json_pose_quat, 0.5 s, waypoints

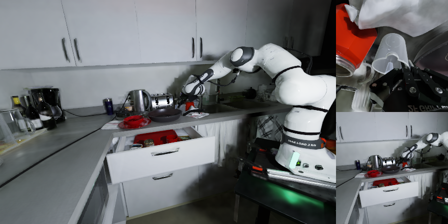R 819 -243 75, 56 -2 -83, -6 100 -7, 7. Camera 85 759 338, 64 -73 -24, -76 -65 -7
{"arm": {"position": [0.819, -0.243, 0.075], "rotation": [0.291, -0.037, 0.956, -0.024], "gripper": 0.007}}

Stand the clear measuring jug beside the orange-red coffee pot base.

{"arm": {"position": [0.819, -0.243, 0.072], "rotation": [0.287, -0.038, 0.957, -0.031], "gripper": 0.000}}
